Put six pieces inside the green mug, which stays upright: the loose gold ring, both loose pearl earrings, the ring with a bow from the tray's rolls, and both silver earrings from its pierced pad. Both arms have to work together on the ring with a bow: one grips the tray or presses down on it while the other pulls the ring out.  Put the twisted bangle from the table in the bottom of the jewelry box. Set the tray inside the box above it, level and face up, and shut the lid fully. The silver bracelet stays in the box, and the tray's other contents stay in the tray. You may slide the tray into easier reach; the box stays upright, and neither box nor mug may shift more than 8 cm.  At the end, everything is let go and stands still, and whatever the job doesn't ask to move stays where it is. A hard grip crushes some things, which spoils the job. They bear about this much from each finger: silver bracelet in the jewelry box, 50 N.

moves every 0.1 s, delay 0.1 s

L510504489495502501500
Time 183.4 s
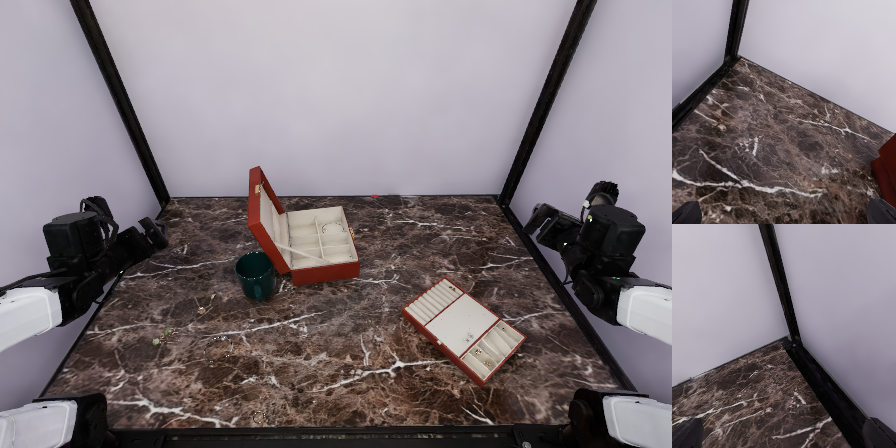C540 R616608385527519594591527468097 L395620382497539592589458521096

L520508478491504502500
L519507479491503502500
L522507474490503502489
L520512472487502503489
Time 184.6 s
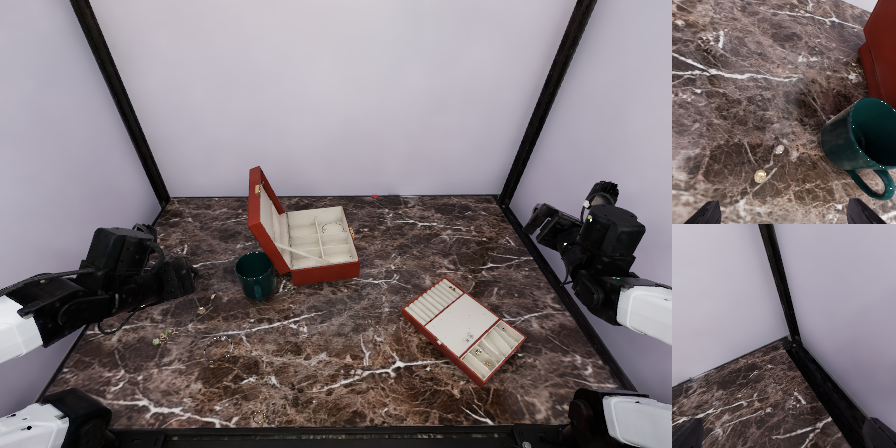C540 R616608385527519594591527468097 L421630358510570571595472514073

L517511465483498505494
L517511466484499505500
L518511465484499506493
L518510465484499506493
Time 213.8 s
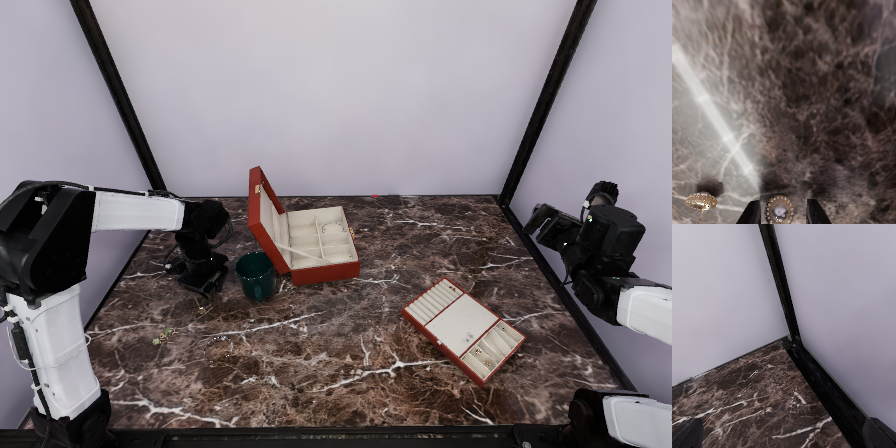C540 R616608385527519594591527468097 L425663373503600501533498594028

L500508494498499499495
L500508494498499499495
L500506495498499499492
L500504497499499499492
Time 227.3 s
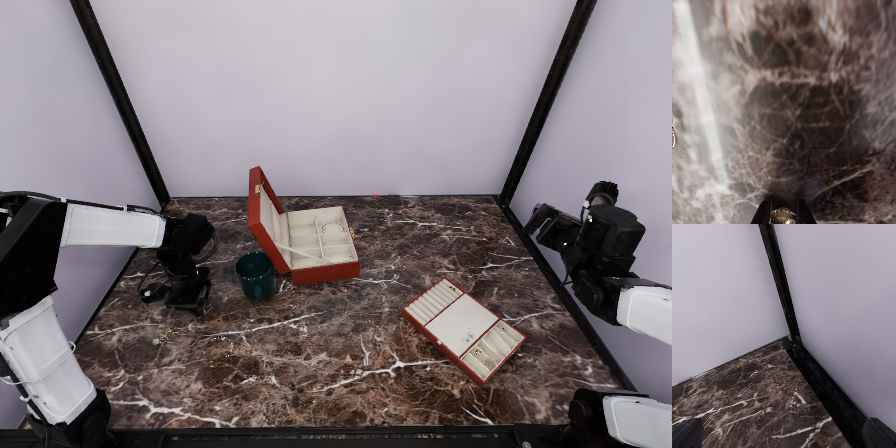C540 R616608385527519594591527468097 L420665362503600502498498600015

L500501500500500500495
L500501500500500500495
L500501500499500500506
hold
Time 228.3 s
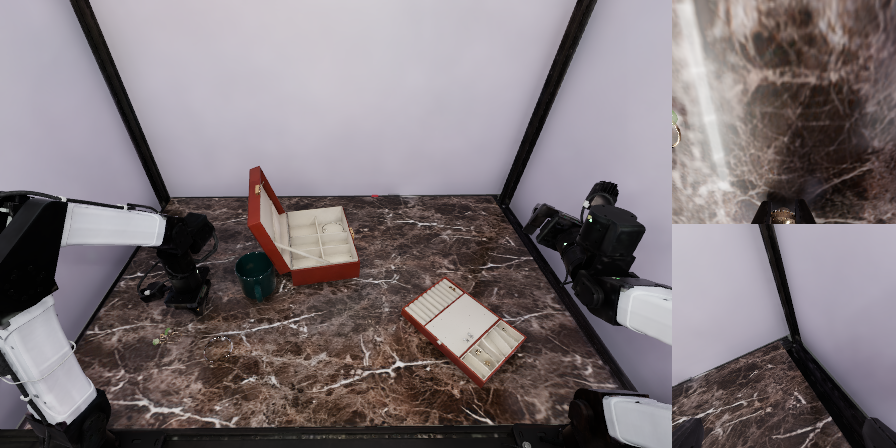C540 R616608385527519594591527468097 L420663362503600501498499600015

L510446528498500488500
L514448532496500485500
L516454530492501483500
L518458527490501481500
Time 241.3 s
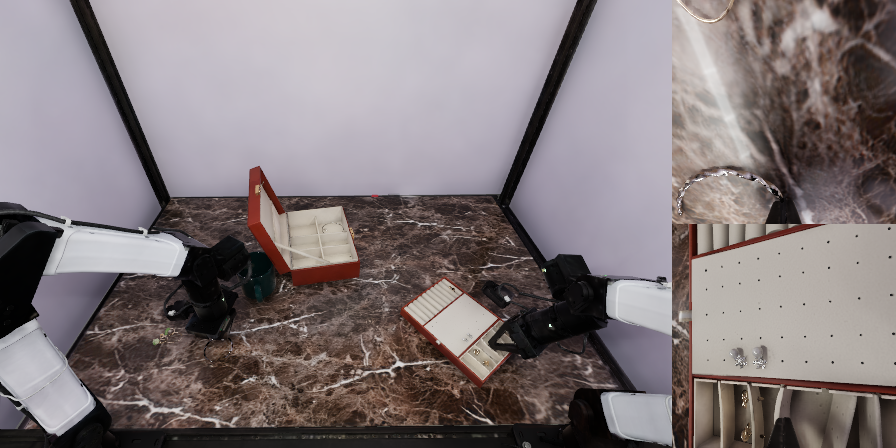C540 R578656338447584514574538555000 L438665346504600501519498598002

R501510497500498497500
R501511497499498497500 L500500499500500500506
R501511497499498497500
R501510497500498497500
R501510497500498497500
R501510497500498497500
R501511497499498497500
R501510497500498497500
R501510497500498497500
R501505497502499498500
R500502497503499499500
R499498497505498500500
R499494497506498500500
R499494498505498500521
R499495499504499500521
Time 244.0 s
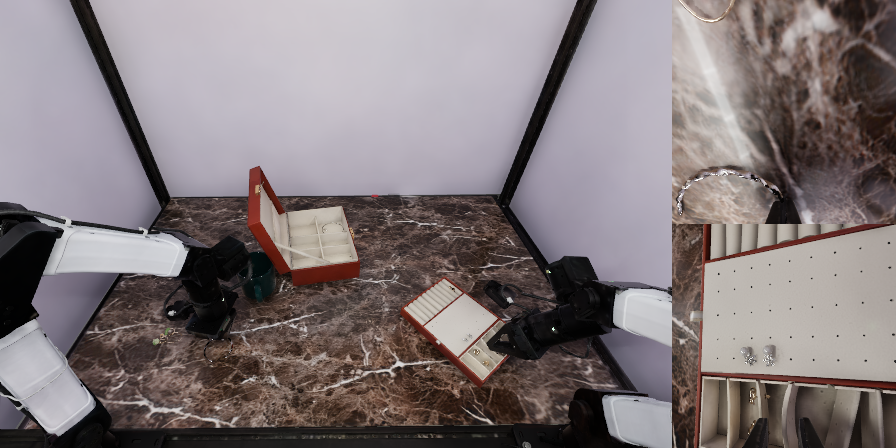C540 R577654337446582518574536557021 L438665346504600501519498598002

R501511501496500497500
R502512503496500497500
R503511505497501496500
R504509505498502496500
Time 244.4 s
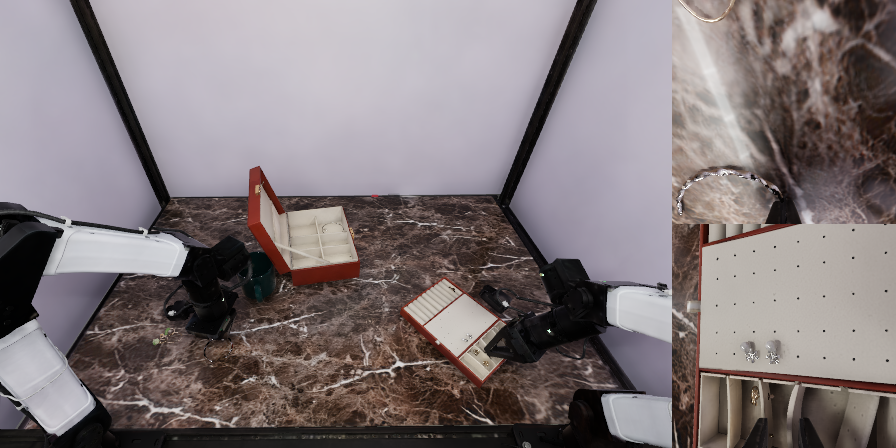C540 R576657336446583512572539557021 L438665346504600501519498598002

R505505506500502496500
R505504506500502497500
R505503505500503497500
R505503505500503497479
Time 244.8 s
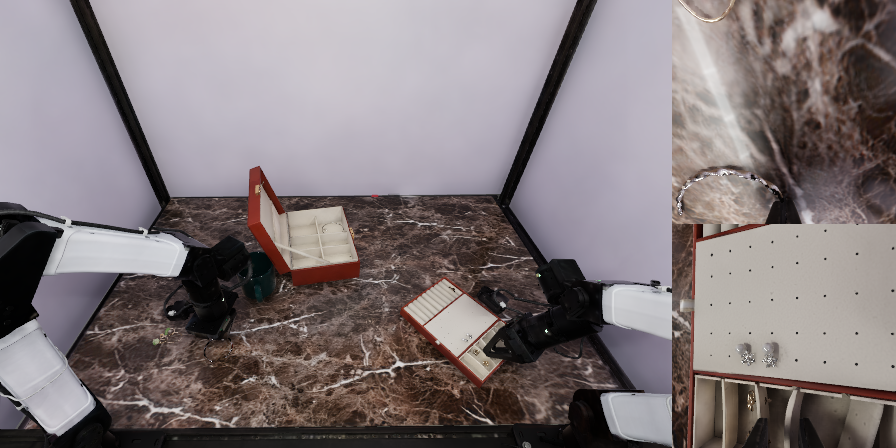C540 R576658336446584511572539557021 L438665346504600501519498598002

R505503505500503497479
R505502504500502497489
R504502503
R504502502
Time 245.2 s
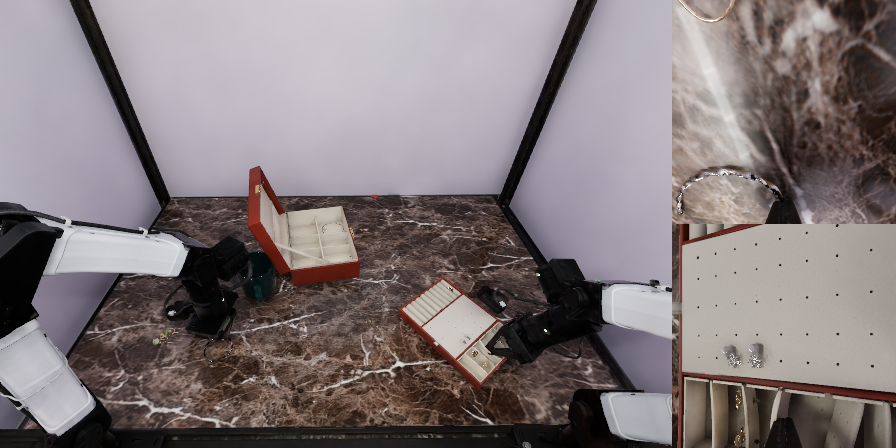C540 R576658337447584512573538556002 L438665346504600501519498598002

R504502502
R504502503
R503502502
R503502502
R503502502
R503502502
R503502502
R503502502
R503502502
R503502502 L500489500
R503502502 L500478500
R503502502 L500463500502501499500
R503502502 L502449502505502497500
R503502502 L505443506508502494500
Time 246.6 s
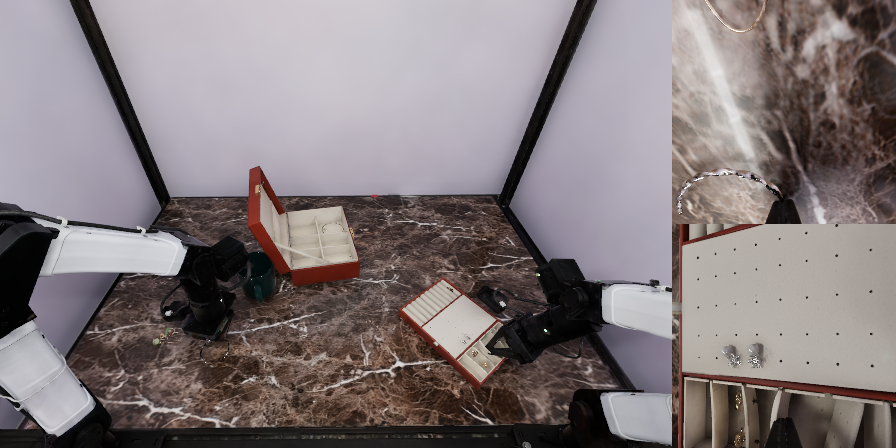C540 R576658337447584512573538556002 L437662345502600499519500598002

R503502502 L505440506510503493500
R503502502 L503442503510503493500
R503502502 L503442502511504493500
R503502502 L503453502509504494500
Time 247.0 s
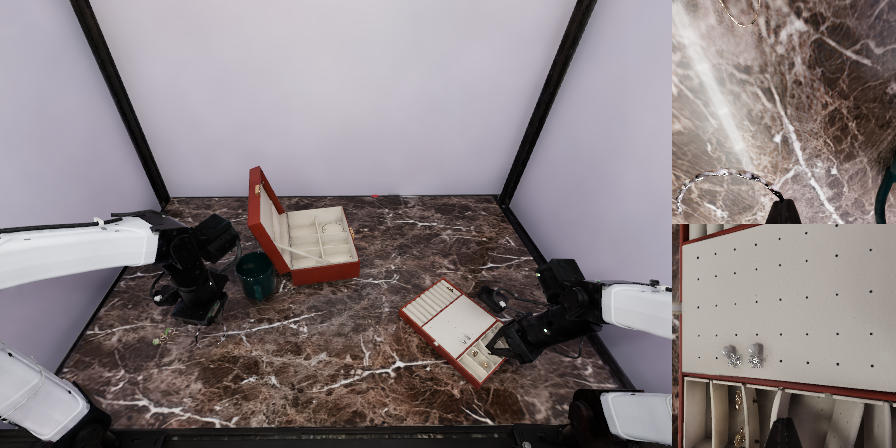C540 R576658337447584512573538556002 L438647346508599508520490598002

R503502502 L503452503510504494500
R503502502 L503451503510505494500
R503502502 L504444504512505493500
R503502502 L504450504511505493500
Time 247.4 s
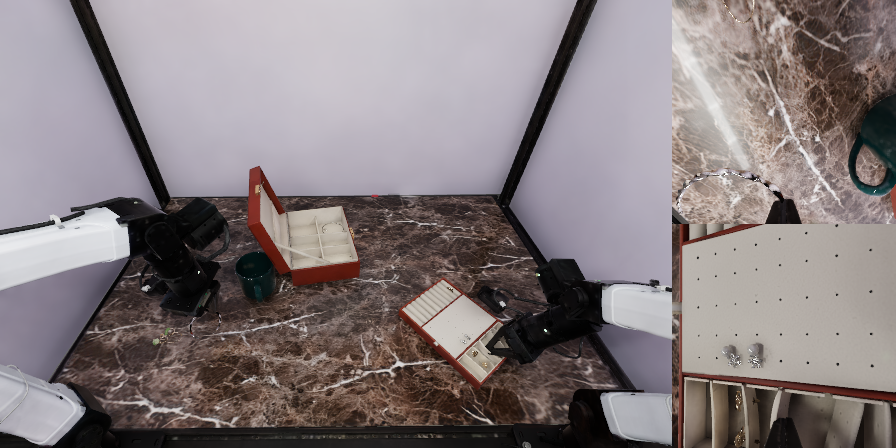C540 R576658337447584512573538556002 L438637345513598515521483596002

R503502502 L505449505512505493500
R503502502 L505450505512506494500
R503502502 L508444506513507493500
R503502502 L507451506512506494500
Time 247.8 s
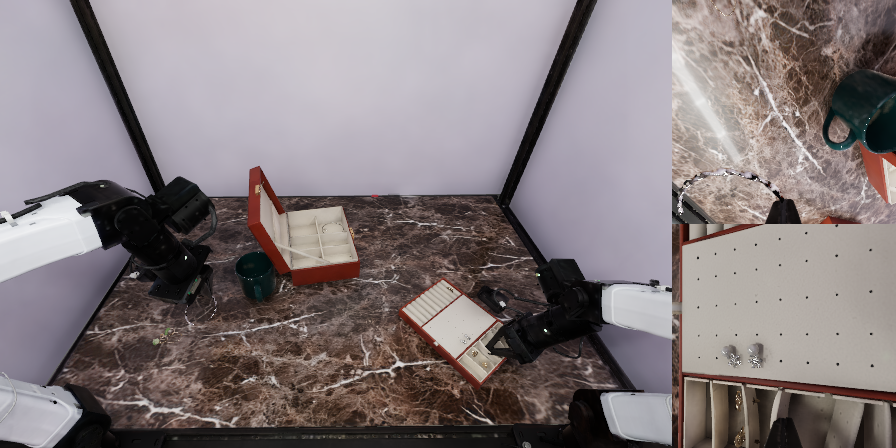C540 R576658337447584512573538556002 L440625346519596522523474594002

R503502502 L510451508513507493500
R503502502 L513452510513508494500
R503502502 L518446514514509493500
R503502502 L515454513512508494500
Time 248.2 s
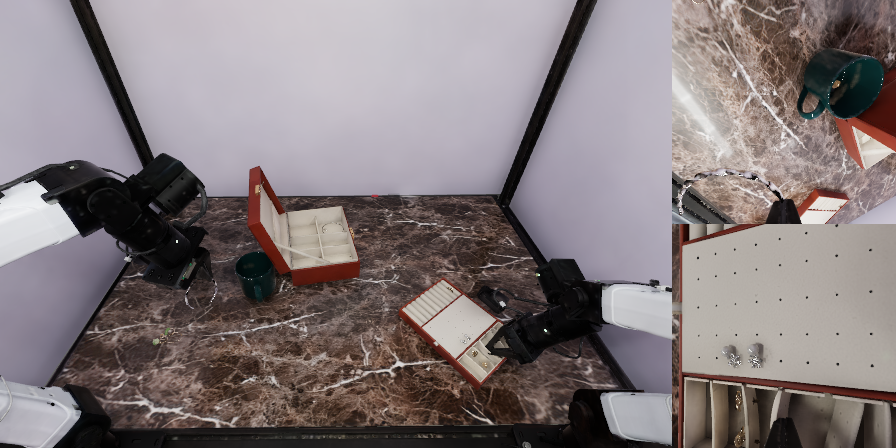C540 R576658337447584512573538556002 L443614347525592530526464590002

R503502502 L519460516511509495500
R503502502 L523467518510510497500
R503502502 L531462521512512496500
R503502502 L537461526513514495500
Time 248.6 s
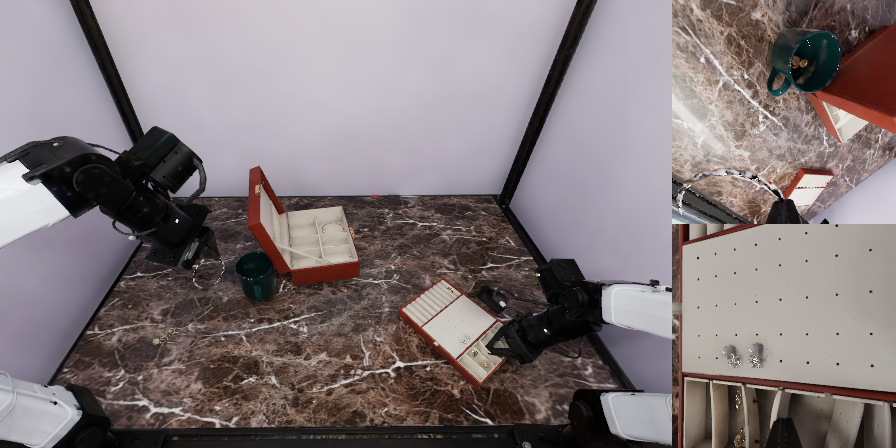C540 R576658337447584512573538556002 L448605351531589534530456585002

R503502502 L539463528513514495500
R503502502 L540466530513515496500
R503502502 L544470531513515496500
R503502502 L546471532513516495500
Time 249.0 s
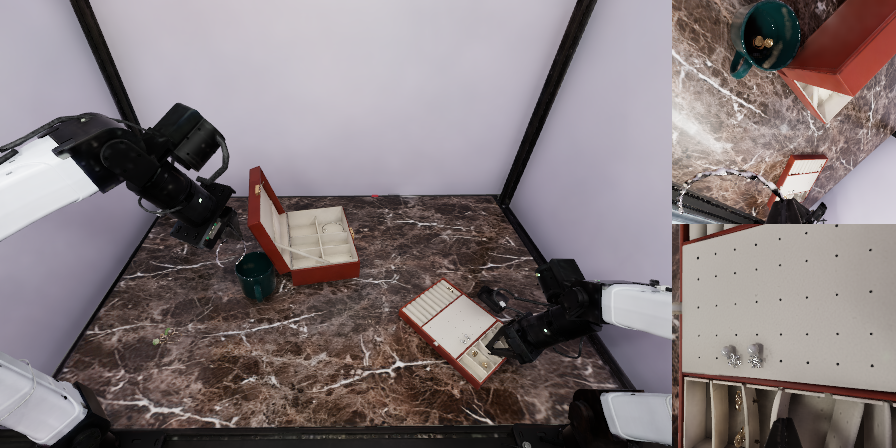C540 R576658337447584512573538556002 L458599357535586536540452578002

R503502502 L546471532513516494500
R503502502 L546471533513516494500
R503502502 L547471533512516494500
R503502502 L547471531512516494500
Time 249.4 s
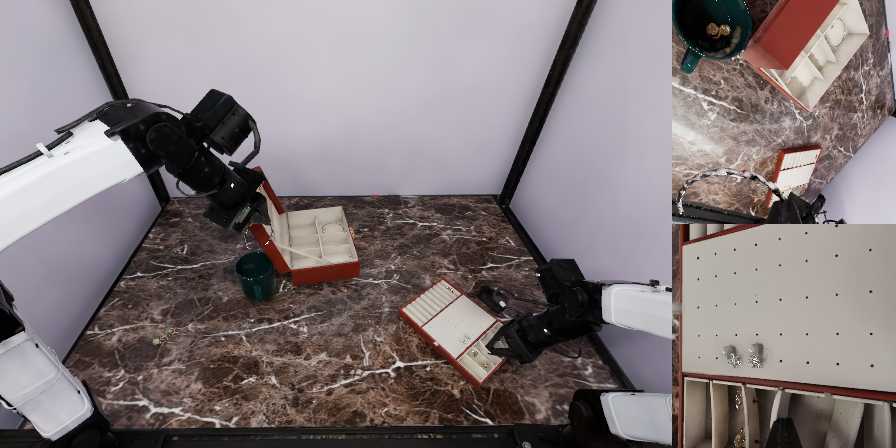C540 R576658337447584512573538556002 L470597366539585536549448570002

R503494501 L547476531512516495500
R502486501500500499499 L544481529512517496500
R501479500 L543483529511517497500
R490474498500502500499 L540490530511516498500
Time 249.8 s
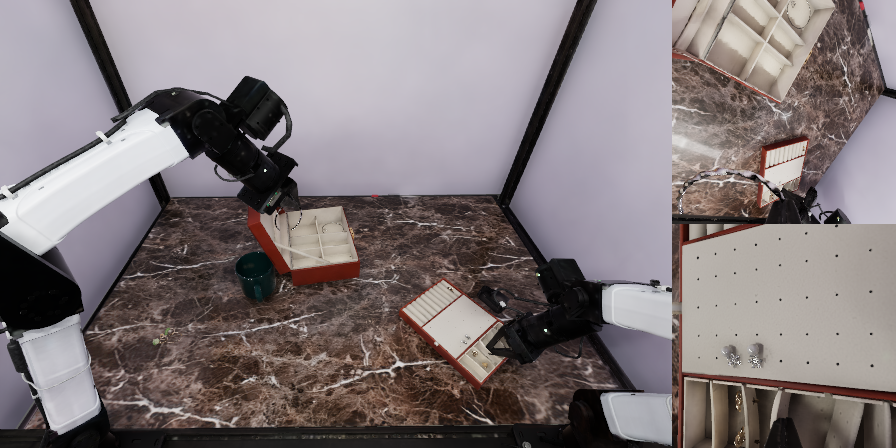C540 R577658336448585511574538556002 L483595375545582536556443560002

R478471497501503501499 L538496530511515499500
R467470496502504503499 L535504527511514500500
R460475498502508503499 L531509527511513500500
R457480500502512504499 L529512527511512499500
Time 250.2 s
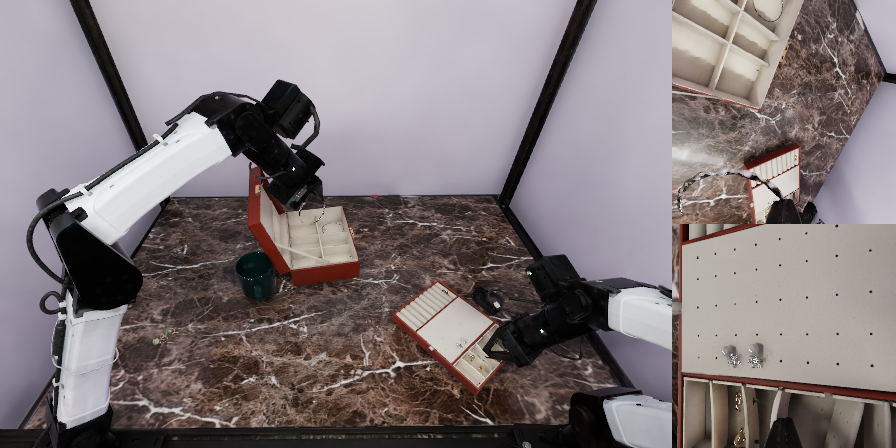C540 R571654332450586509574537557002 L493600384546582534564442550002

R454484502502515504499 L527512529512511498500
R466487508503514504499 L523501525512508496500
R466489510504516504499 L520506526512507496500
R463490510504517505499 L517513526512506497500
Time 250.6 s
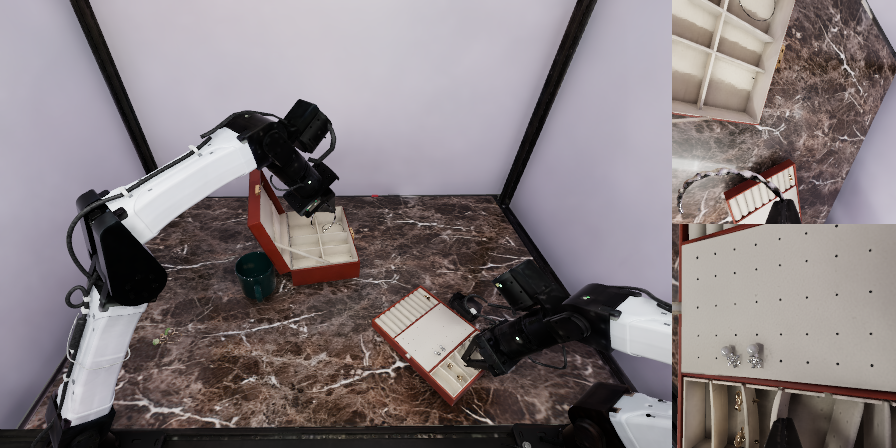C540 R559652327452587509576537553002 L498609389546582534570444544002

R454490507505516505499 L517522528512505499500
R461489508505513506499 L515512526512504498500
R460486512506515507499 L516511530513504497500
R455482515508516508499 L515514531513503497500
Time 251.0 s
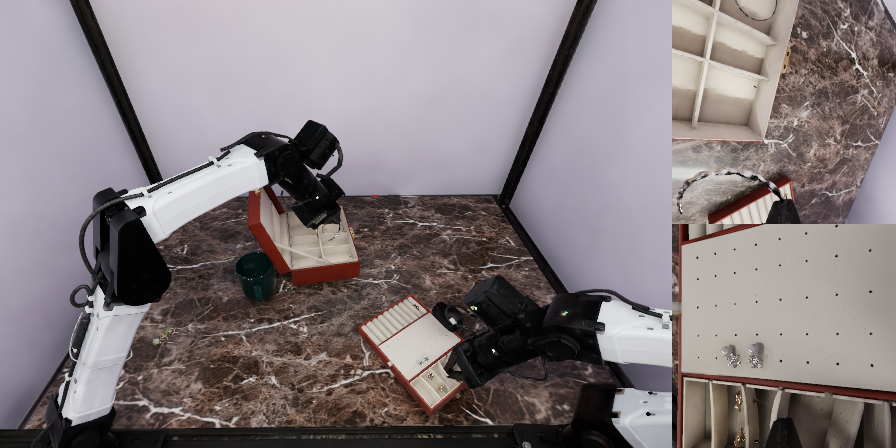C540 R550654323455589510581536547002 L501619392544583534573445539002

R447481513508516507499 L515523533513503499500
R453479512507513508499 L512518530512503499500
R452478512506514509499 L511517529511502499500
R450478510506514509499 L510514527510502499500
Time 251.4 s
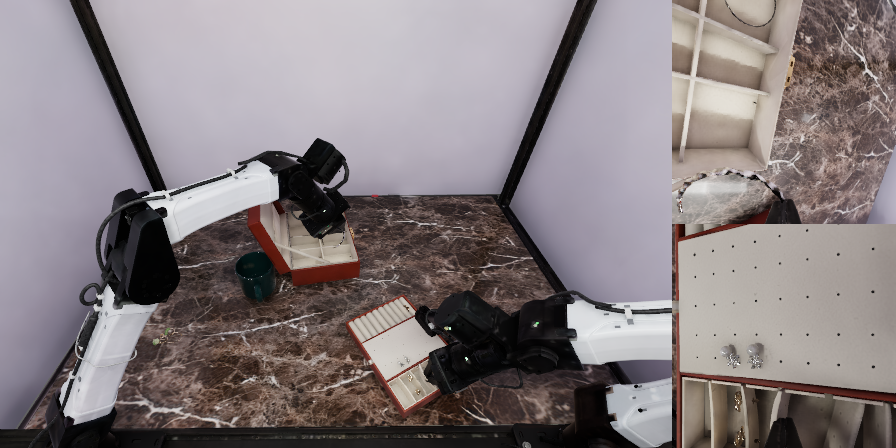C540 R540655321457589515585534541002 L503629396543583535576446536002

R442477508507514509499 L510515528510502499500
R450477509507511509499 L508510525509502499500
R451477508506512510499 L506511522507501500500
R449476508506513510499 L504509519506501500500
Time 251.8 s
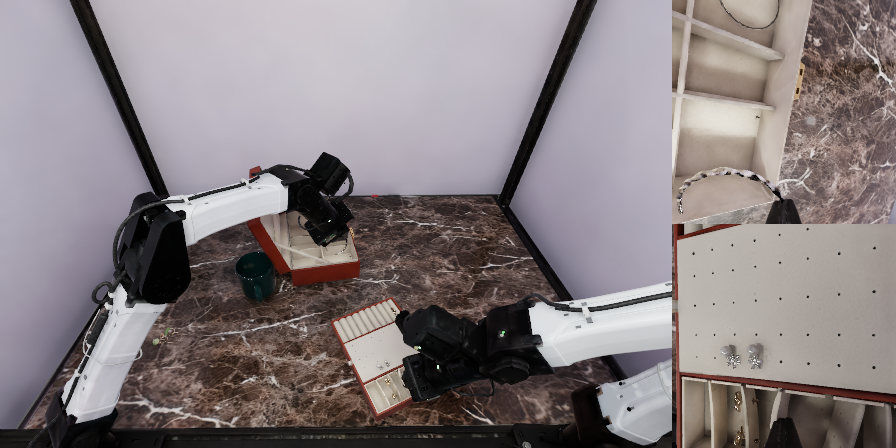C540 R529655319460590519588532535002 L505638399542583536578447533002

R441476506507514509499 L504509518505501500500
R449476506507511510499 L504504518505501499500
R450476506506511510499 L504504517505501499500
R452478506506512509499 L504502518505500499500
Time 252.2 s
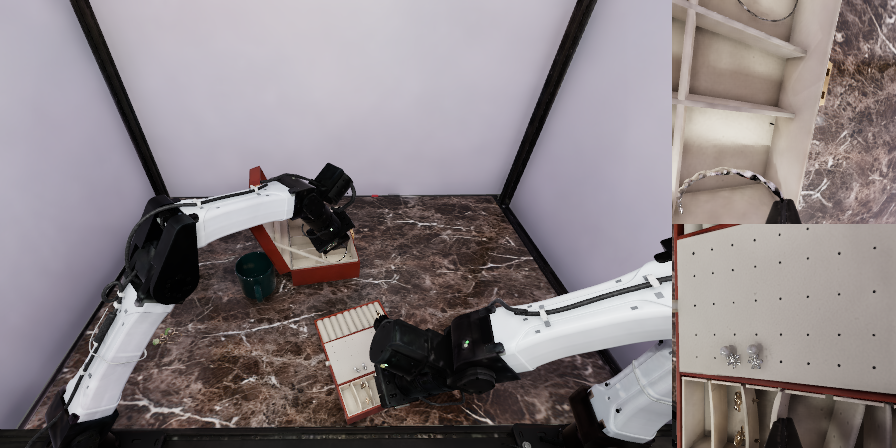C540 R518655317461589523590533529002 L505645399539586534580451534002

R444478504506513508499 L505502518505500499500
R453479503506510507499 L505498518505500498500
R457480502505510507499 L505497518505501498500
R463482505506511506499 L505497517505501498500
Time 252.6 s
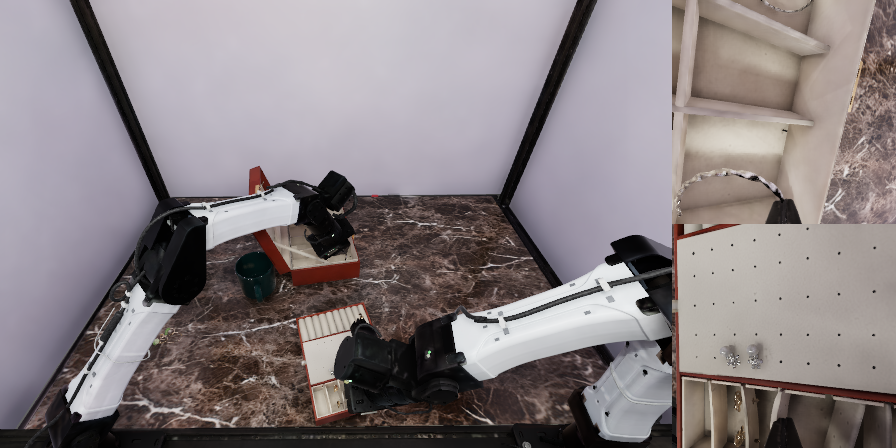C540 R505654315460588526591535522002 L505650399537587532581453535002

R462484505506511505499 L504499517504501499500
R463484503506509505499 L504497517504501498500
R470483504505508505499 L504493517505500498500
R479486507506507505499 L503492515505501498500
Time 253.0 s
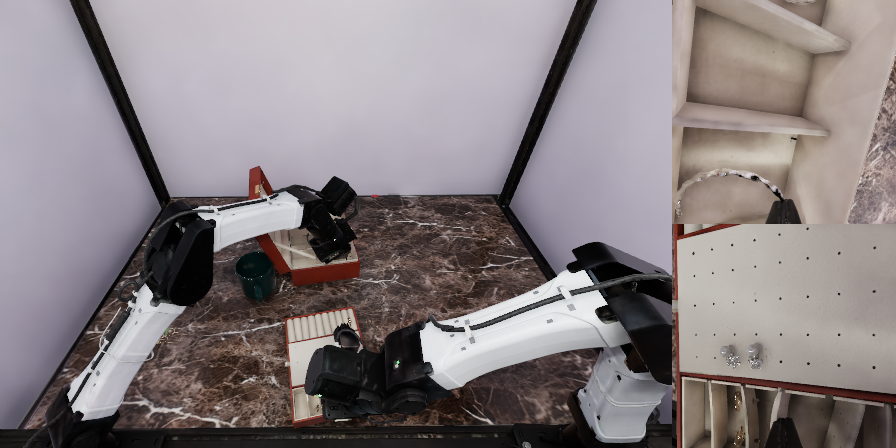C540 R496655313462588529592535516002 L505654400535588531582455536002

R484489509506506505499 L504491515505501498500
R488492509506505504499 L504492516505500498500
R487493508506504505499 L504493516504501498500
R485491508506503505499 L503493516504500498500
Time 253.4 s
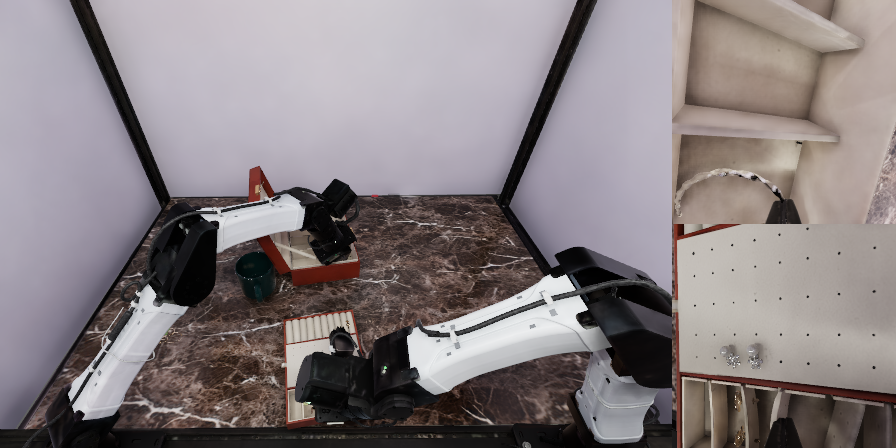C540 R495657313464588531593534513002 L505656400534589530582456536002

R484493508505503506499 L503492515504501498500
R485495508505503505499 L503492515504501498500
R486493507504503505499 L502491514504501498500
R488492507503502505499 L502491514504501498500
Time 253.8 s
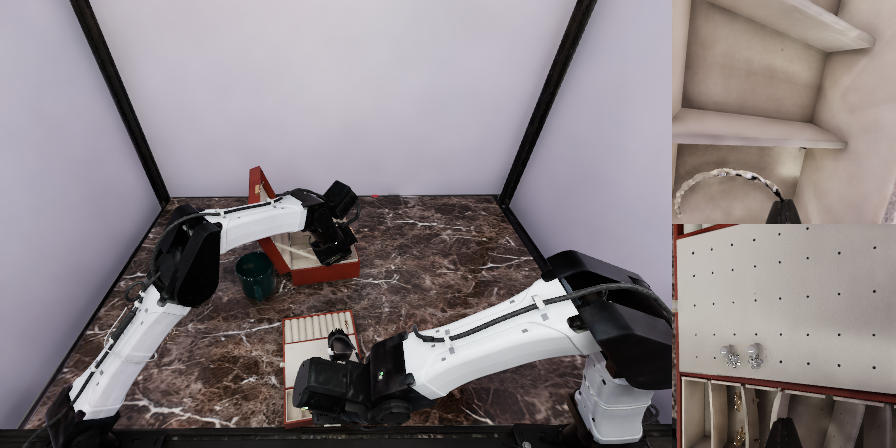C540 R493658313463587533593535513002 L505658400534589529582457537002

R488491506503502504499 L503491514505501498500
R489491506503502504499 L502491514505501498500
R489491506503502504499 L502491514505501498500
R489491506503502504499 L502491514505501498500
R489491506503502504499 L503491513504500498500
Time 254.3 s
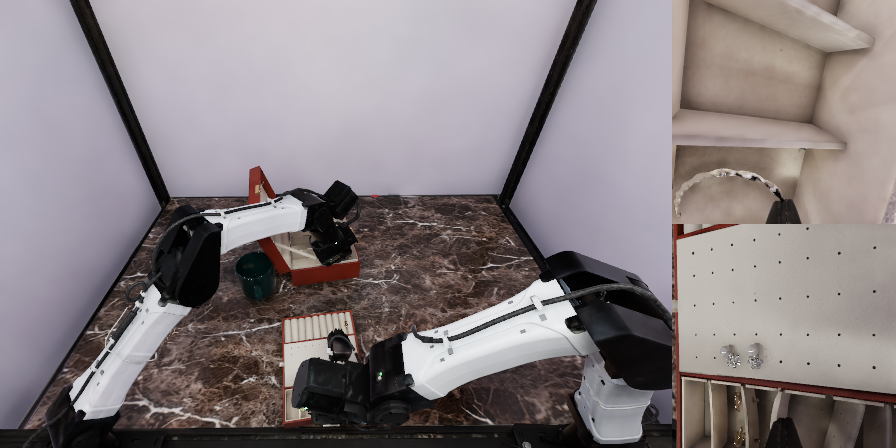C540 R493658313463587533593535512002 L505658400534589529583457536002

R491491506503501503499 L503491511504500498500
R494491505503501503499 L501492509503500498500
R496492504503501503499 L499495505
R497493503502500502499 L500496503
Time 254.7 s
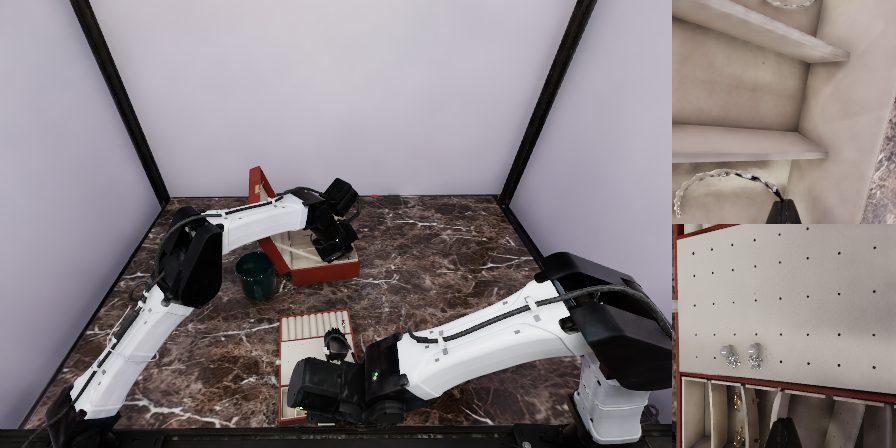C540 R491657314462586534592536512002 L506657402535588531583455534002

R498494502 L501496501
R499495501 L501497500
R499495500 L501497499
R499496500 L501498498
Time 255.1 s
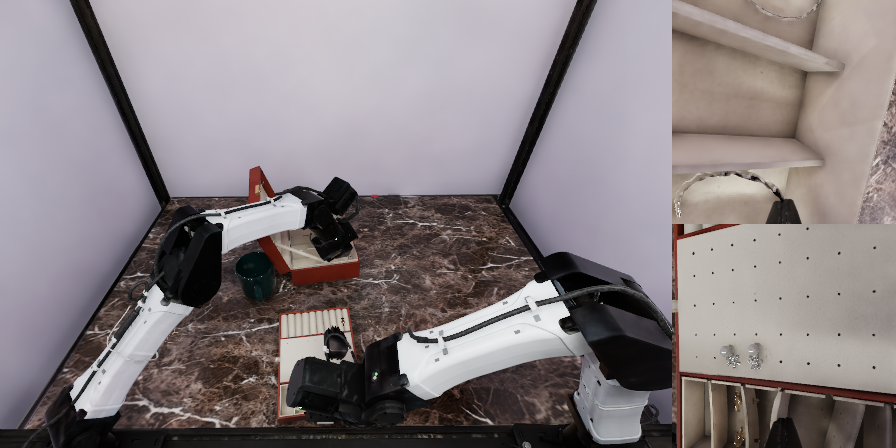C540 R491657315461585536592537512002 L506656403535588532582454534002

R499496500 L500498498
R499496500 L500498498
R499496499 L500498498
R499497499 L500498498
R500497499 L500498498
R500497500 L499498499
R500498500 L499498499
R500498500 L499497499
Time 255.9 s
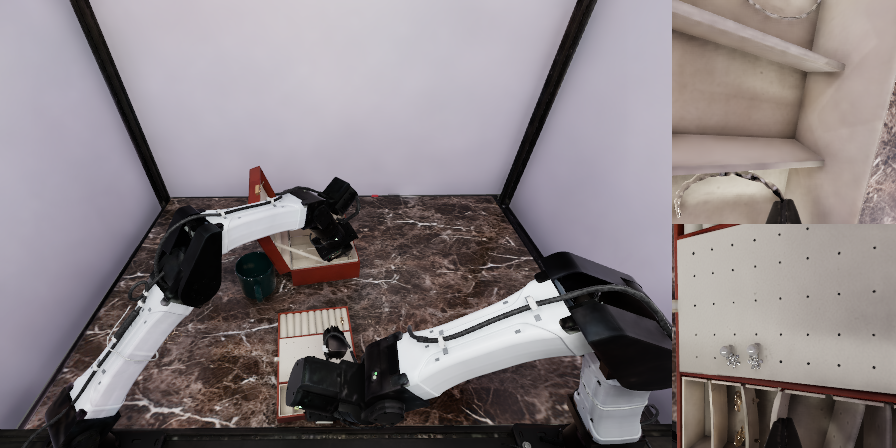C540 R490656315461585536592537512002 L506656403535588532582454534002

L500497499
L500496500
L501495500
L501495501
